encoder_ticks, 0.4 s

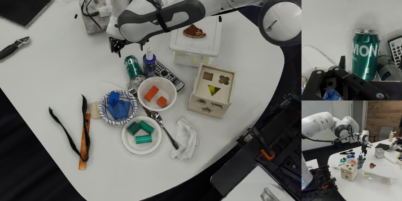R joints -1 72 23 -59 -27 125 -139, 744 165 117, 0 0 -100, -33 -94 0, 88. Camera 219 508 918, 34 -30 -89, -65 -76 0
2037,2863,2305,1377,1743,3467,470,88

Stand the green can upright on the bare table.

2057,2945,2297,1463,1742,3467,462,88
